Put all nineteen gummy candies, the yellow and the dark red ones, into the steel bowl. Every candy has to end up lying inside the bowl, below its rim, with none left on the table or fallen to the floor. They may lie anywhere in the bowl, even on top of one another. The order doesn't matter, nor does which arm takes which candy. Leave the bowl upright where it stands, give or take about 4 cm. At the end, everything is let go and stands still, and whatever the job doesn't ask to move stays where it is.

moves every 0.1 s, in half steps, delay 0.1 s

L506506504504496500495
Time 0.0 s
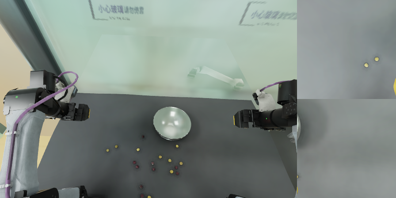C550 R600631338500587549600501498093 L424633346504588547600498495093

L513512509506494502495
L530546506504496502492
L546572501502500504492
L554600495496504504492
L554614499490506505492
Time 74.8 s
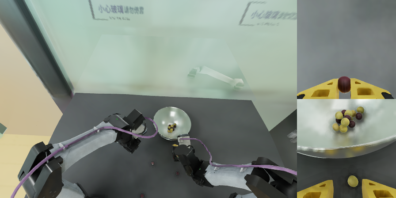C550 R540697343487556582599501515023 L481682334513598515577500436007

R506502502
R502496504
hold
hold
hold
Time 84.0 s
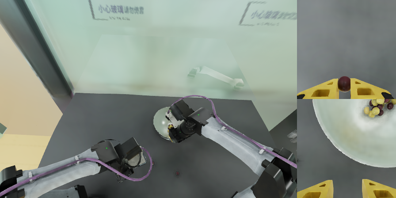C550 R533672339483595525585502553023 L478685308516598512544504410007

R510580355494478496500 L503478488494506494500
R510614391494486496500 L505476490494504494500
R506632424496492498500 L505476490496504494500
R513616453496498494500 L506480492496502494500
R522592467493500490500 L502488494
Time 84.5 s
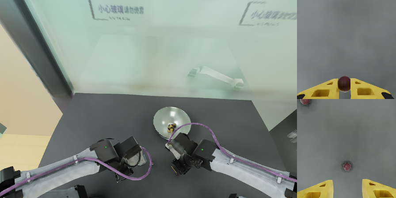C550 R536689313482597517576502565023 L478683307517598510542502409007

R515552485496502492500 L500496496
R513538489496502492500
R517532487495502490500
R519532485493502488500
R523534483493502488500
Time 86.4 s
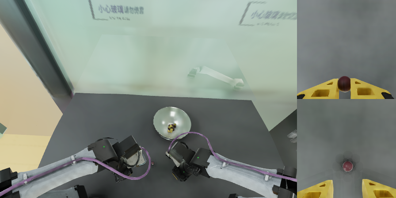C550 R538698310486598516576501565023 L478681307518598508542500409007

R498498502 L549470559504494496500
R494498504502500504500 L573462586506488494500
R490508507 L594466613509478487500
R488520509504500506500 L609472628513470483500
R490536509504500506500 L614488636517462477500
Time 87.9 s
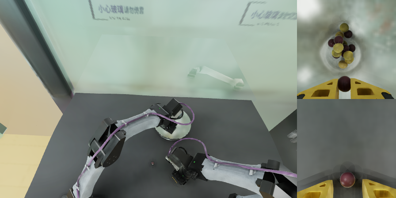C550 R539708309487598515576500565023 L532692369530590533576499435007

R496504504500500500495 L533568560506492500500
R500502502500498500492 L514534533506492500515
R504500498498498496492 L511514523506494500515
R512488499496492496492 L500488502504494500512
R520476501496486494494 L493468484
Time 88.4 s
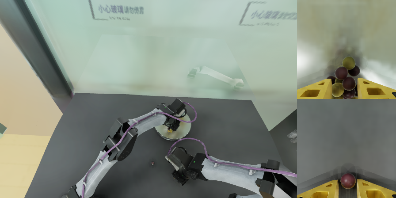C550 R539708309487598515576501565011 L538700378530589534577499436021

R549462525496482496495 L469440450498496506500
R577448546494480496495 L450406421496498508500
R598432563492484500495 L432378392493502512500
R601422561490484501495 L431366374491506513500
R583400546492488502506 L426394358487508517500
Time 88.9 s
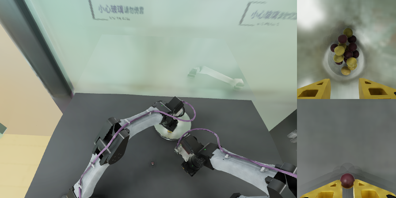C550 R553702319490599514576499564006 L530687368527591531576499435023

R560382531492492502500 L415430346481510521500
R525390521500492506500 L415476344479510521500
R503408516504494508500 L419498346479510519500
R500446498500494506500 L434538361485510513500
R497466490498494506500 L449566377488510507500
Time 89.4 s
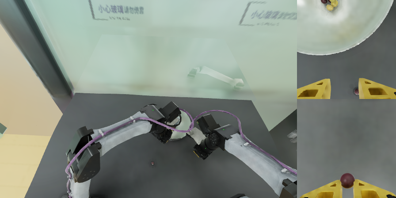C550 R562685330490598517577497563006 L517674342521595521571501429023

R499476490498496506500 L465604408492506502500
R498478492498496506500 L483622437496504496500
R496478494500496506500 L492604462498500496500
R496478494500496506500 L493578474498498498500
R496478496502496506500 L505538486
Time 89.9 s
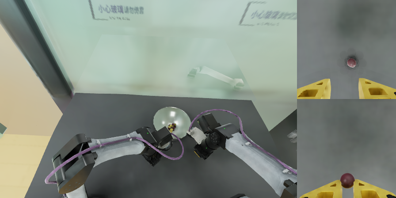C550 R562684329489598515577499564006 L506694325513598513567501426023

R498484498 L507526488
R498494498 L503520488
L501520486
L499520484
L497520484
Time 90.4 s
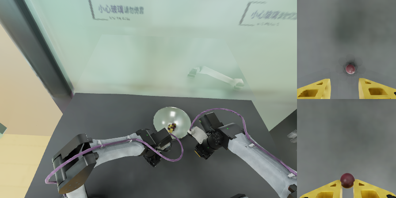C550 R561682329487598516576500565006 L507696326515598514567501426023

L497518486
L498512492
L500506496
L500504498
hold
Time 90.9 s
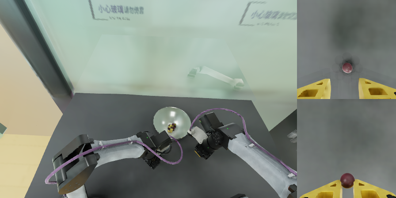C550 R561682329486598516576500565006 L507698324515598514568500426023

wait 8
R493496514498506500500 L506512502502502498500
R485490527498512500500 L510522503
R462482568500526500500 L510538501
R443478599502542502500 L508546502
R423492626502552502500 L506542502
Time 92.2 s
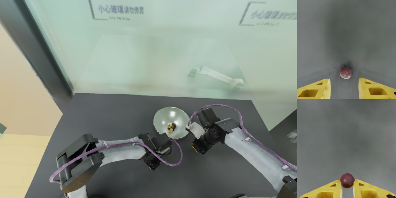C550 R558680336486598517579501561006 L507703323514598513567500426023

R417506637504558504500 L506532502502502498500
R415542639506550502500 L508520506
R416566641510540501500 L506512504
R425594624510524499500 L504508504502500498500
R434608610510512499500 L502508502
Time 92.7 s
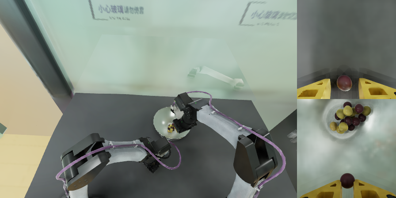C550 R540686361489598519591502540006 L506708323513598512567500426023

R456590577508508498500 L502508502
R473568554506506498500 L502508502
R486534529506504498516 L502508502502500498495
R493516516504504498516 L500508502500500498495
R510486497500502496510 L498506500500500500492
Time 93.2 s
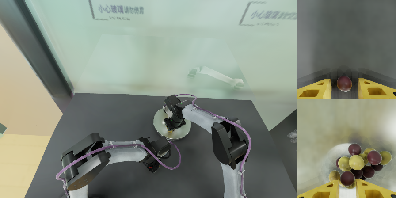C550 R534701371490598519592502538016 L506708323513598513567500426020

R523462485496500494500 L492502496498500502492
R551424473496502494500 L488490495496502506492
R572384466498506496500 L484478495494502508494
R602356468508518500500 L491452513495502510495
R622352467512528501500 L500430528493502512495
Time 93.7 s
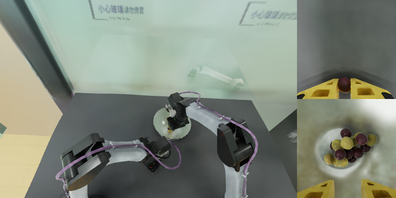C550 R539692368492598518593501536021 L506708322512599512567500426007

R638380454512536499500 L512392537496502506495
R645412442508542498500 L508374538498500504495
R655444435506542496540 L501394526500500502506
R657456437508542498540 L501412520502502498500
R657470439506536498540 L495444512
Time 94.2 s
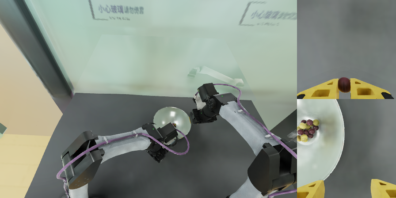C550 R566668362494595531599502514050 L512691329513598512567500426007

R651480442506530498532 L490458509
R614494452502518496522 L490464509
R580502460500510496507 L495464510
R535504476 L497464512504502496500
R511506483 L499464512504502496500
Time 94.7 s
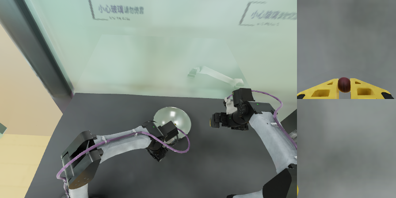C550 R592664354503594535600500492092 L511689328512599511567500426007

R503504488 L499468512504500494500
R501504488 L498474506504500496500
R501502488 L498482502
R501502488 L500490500
R502500492
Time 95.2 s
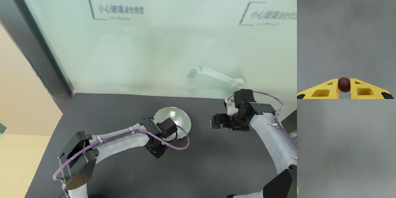C550 R593665353502594535600500494092 L511685330514598512567500426007

R502500496
hold
hold
hold
hold
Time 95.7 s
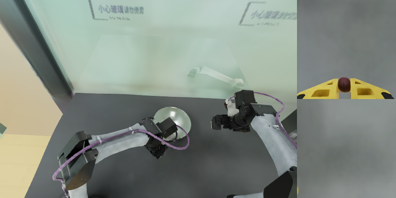C550 R593665352502594535600500494092 L511684330514598512567500426007

hold
L507492516
L514482529
L546466580511492489500
L571468622521486483500
L586498651527480476500
L595520665533476472500
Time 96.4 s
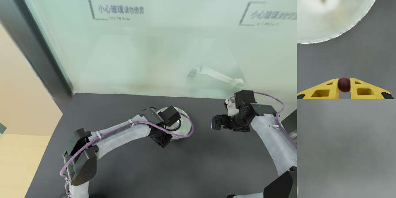C550 R593665352502594535600500494092 L519674342523595521570498428007

L591562663531476476500
L589588663529478480500
L576622648517484489500
L565644635510490495500
L546624602508492498500
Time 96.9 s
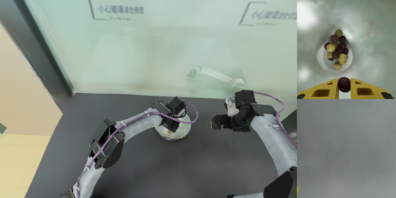C550 R593665352502594535600500494092 L534687369530589534576499435007

L532598568506496500500
L518558537506498500515
L517532525506500498515
L501504510504500500510
L486486497500500502500
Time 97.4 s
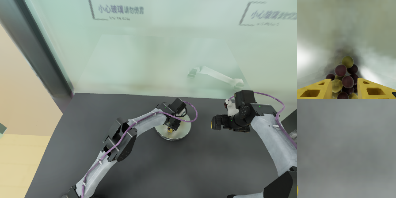C550 R593665352502594535600500494092 L538699377529589535578499437021

L455452488498498504500
L427418480498496504500
L393390476496488504500
L375382477496482504500
L360404472492476506500
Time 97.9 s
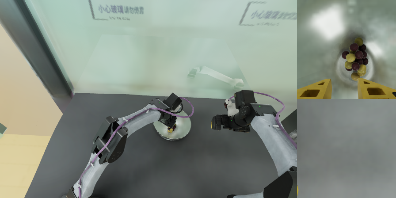C550 R593665352502594535600500494092 L527685375527589535579500439021

L352434464488472509500
L345464456485468511540
L343476457482466509540
L341484457484466509540
L339488459486466507532
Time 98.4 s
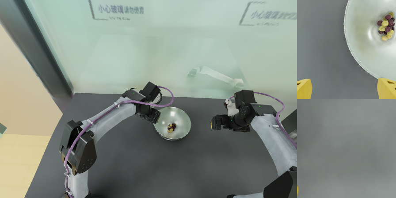C550 R593665352502594535600500494092 L499667369520591536588499453065

L339498459486470507522
L343506459486474507506
L352516460488480507500
L362522460490486505500
L396522468492490502500
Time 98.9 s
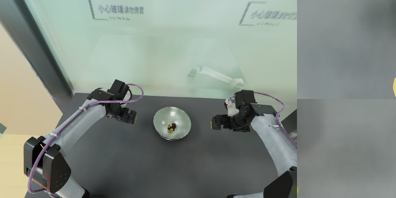C550 R593665352502594535600500494092 L465662362510593536596500473092

L427520476494494500500
L469520486
L489524489492502500500
L500524492494504500500
L502522492494502500500
